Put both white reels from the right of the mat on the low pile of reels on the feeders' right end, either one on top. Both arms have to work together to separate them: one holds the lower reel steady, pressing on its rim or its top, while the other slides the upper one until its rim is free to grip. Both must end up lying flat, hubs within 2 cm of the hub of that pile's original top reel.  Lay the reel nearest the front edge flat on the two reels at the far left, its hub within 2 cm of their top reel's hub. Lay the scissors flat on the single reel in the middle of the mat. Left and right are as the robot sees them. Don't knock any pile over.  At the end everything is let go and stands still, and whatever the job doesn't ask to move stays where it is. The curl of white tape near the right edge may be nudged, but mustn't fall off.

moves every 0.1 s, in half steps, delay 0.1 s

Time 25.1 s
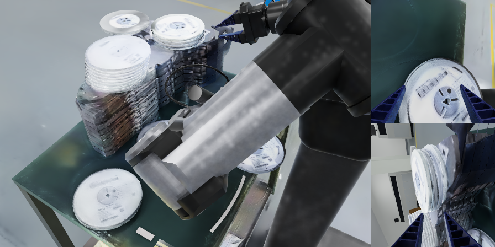C544 R526624482415538537534593485033e645599427 L546670416544565562589463475083e499593317

Re509494515 L532482429514440451486
L527502434505446457483
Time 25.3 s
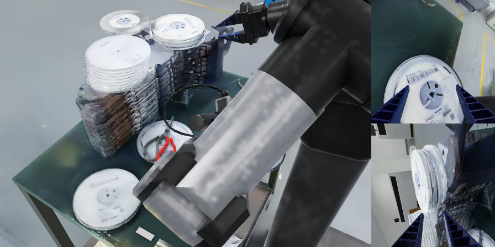C544 R526624482415538537534593485033e646599428 L548666410539553575585449492070e503592306

L520502452501468469489
L524494449506466464494
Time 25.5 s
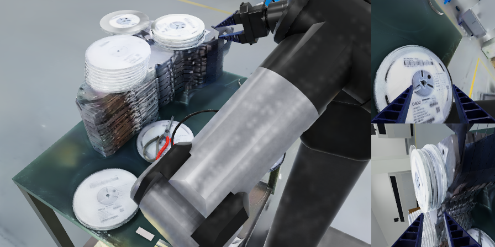C544 R526624481415538537535593485033e646599428 L550666404532547582577436506059e502589303

L523500435502450451492
L533512421494446442493e565518442
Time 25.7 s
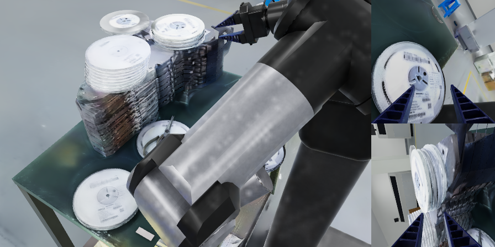C544 R526624482415538537534593485033e646599428 L551666397523540589559422519053e504589300

L528514430494446442491e575520442
L525518433494444440494
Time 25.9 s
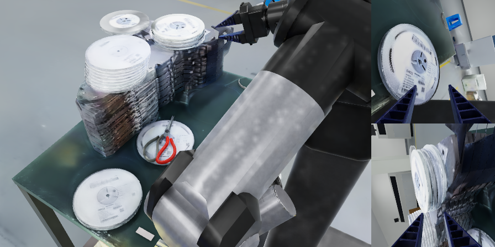C544 R526624482415538537534593485033e646599428 L553667389513538592536412531047e510591295

L521540456496456454495
Re506496511 L518564477496468466500
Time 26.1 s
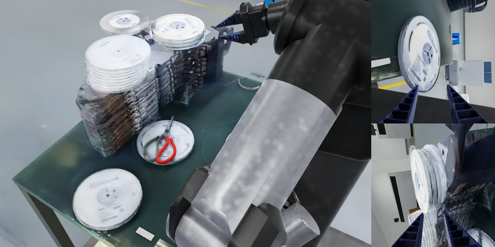C544 R526624482415538537535593485033e647599428 L555669385505537593517408536044e515593293

Re506494513 L509558494499482482500e556538508
L506548499499492492500e548526506
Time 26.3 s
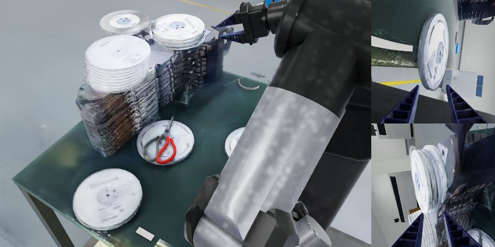C544 R526624482415538537534593485033e647598429 L556675384500538593504407538043e521597295

L498526500499494496500
L502506500
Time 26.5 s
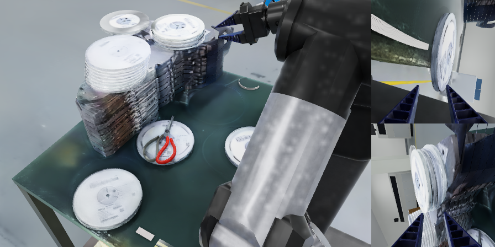C544 R526624481415538537535593485033e647598430 L556680383498538592500408538043e525599295

L504498501
L505498503
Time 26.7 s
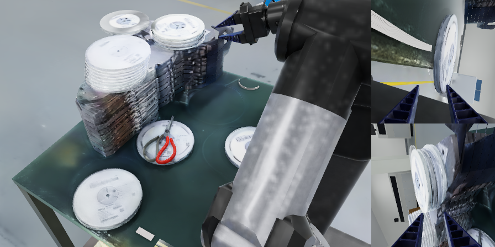C544 R526624482415538537535593485033e647598430 L555680383498538592500408538043e525600295

L505498503
L504498501
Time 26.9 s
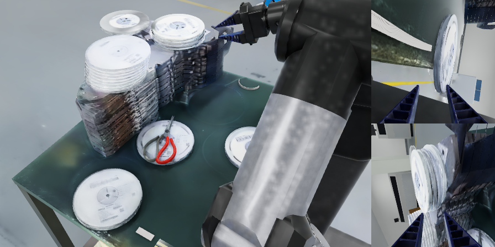C544 R526624482415538537534593485033e647598430 L556680383498538592500408538043e525600295

hold
hold
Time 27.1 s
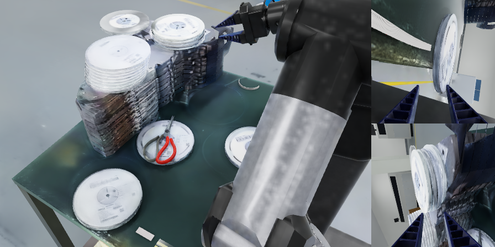C544 R526624482415538537535593485033e647598430 L556680384498538593500407538043e525600295

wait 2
L503498516
L503498530
L501496542
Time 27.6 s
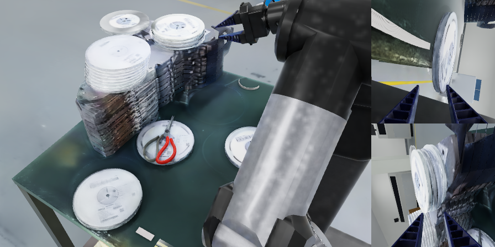C544 R526624482415538537535593485033e647598430 L557680385498538592500407538043e526600296

L500498545
L497498541
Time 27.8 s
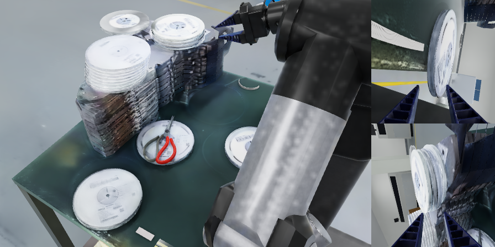C544 R526624482415538537535593485033e647598430 L557680391498538592500407538043e526602298

L496498533
L497500517500500502484
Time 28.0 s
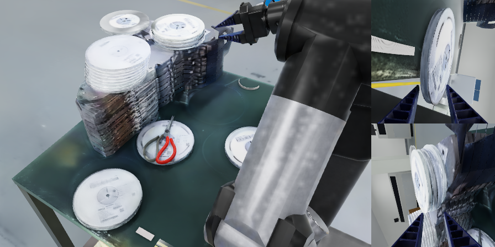C544 R526624482415538537535593485033e647598430 L557680393498538593500407538043e526602299

L497498505500500502484
L498500498500500500480
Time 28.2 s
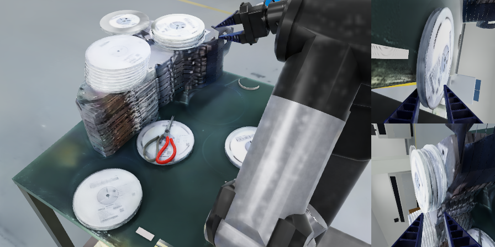C544 R526624482415538537535593485033e647598430 L557680395498538593500407538032e527603299

L498500498500500500486
L498492498500500500484
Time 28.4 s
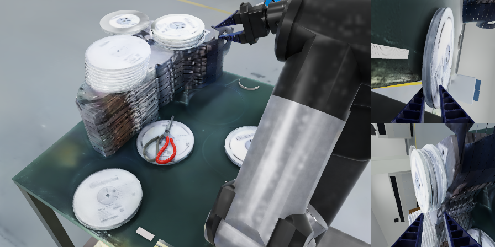C544 R526624482415538537535593485033e647598430 L557680395498538593500407538021e526603299

L497484496500500500486
L496448499508500501481e499480470
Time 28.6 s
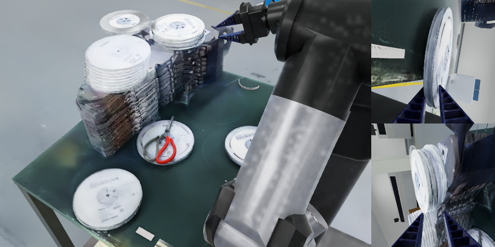C544 R526624482415538537535593485033e647598430 L557678395498537593500407537019e526602298

L496414499518500501482e493472463
L466416482518490499486
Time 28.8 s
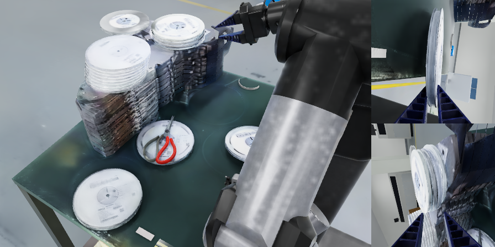C544 R526624482415538537535593485033e647598430 L557671395498532595501405532013e526600295

L438426468514482500490
L413450456506476501490
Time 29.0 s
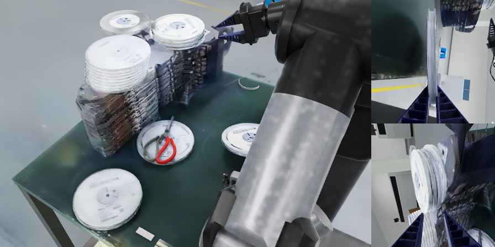C544 R526624482415538537535593485033e647598430 L550661391492526596499403526011e524595290

L398468449502470502490
L391480444500468502490
